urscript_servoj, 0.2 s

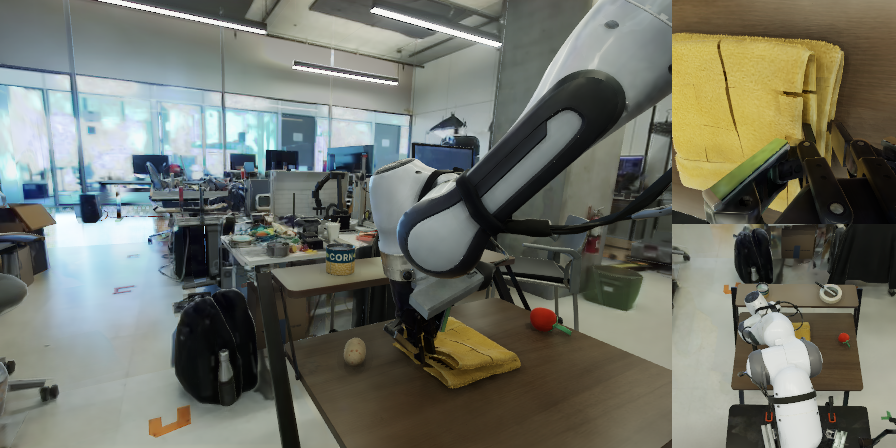R joints 14 64 2 -73 -25 132 27, 699 139 28, 3 -28 -96, -8 96 -28, 23. Camera 265 518 357, 90 -40 -17, -41 -91 3
servoj([0.2400, 1.1238, 0.0356, -1.2777, -0.4395, 2.3072, 0.4777])
rq_move(191)

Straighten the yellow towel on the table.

servoj([0.2371, 1.1730, 0.0414, -1.2058, -0.4355, 2.2853, 0.4489])
rq_move(255)
